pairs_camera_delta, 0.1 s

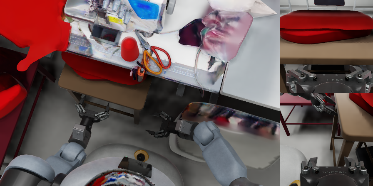R 39 130 1441, -73 -9 68, 29 -94 18, 70. L -185 23 1444, 25 -73 64, 96 28 -5, 103. Camera 1173, 0 -19 -98

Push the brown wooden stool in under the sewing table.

R: position x=+0 y=+0 z=+0 grip=+1 | L: position x=+7 y=-22 z=-2 rotation rx=+1.1 ry=+0.4 rz=-0.2 grip=-1
